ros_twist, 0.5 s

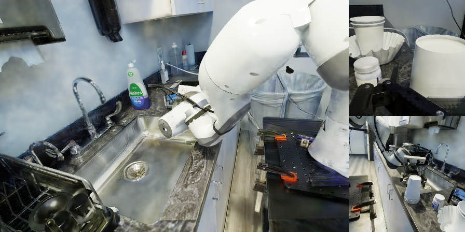R 412 -176 81, -30 -94 -14, -95 30 0, 88. Camera 277 564 431, 37 -80 -48, -93 -35 -14

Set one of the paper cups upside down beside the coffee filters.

twist: {linear: {x: 0.003, y: 0.007, z: 0.029}, angular: {x: 0.72, y: -0.14, z: 0.11}}
gripper: {position: 0.087}
